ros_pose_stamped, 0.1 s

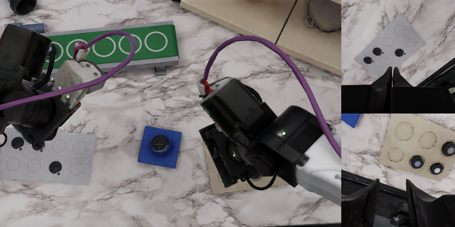R 210 -99 109, 26 15 -95, 48 -88 -1, 43. L 257 222 127, 23 -23 -95, -72 -70 0, 0. Camera 23 18 853, 35 0 -94, 3 -100 1
right_pose: {position: {x: 0.2100, y: -0.0991, z: 0.1089}, orientation: {x: -0.958, y: -0.243, z: -0.148, w: 0.042}}
right_gripper: {position: 0.0432}
left_pose: {position: {x: 0.2565, y: 0.2218, z: 0.1274}, orientation: {x: 0.909, y: -0.384, z: 0.151, w: 0.062}}
left_gripper: {position: 0.0000}

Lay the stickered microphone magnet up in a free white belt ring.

right_pose: {position: {x: 0.2317, y: -0.0603, z: 0.1049}, orientation: {x: -0.966, y: -0.202, z: -0.161, w: 0.033}}
right_gripper: {position: 0.0439}
left_pose: {position: {x: 0.2523, y: 0.2410, z: 0.1290}, orientation: {x: 0.879, y: -0.435, z: 0.175, w: 0.091}}
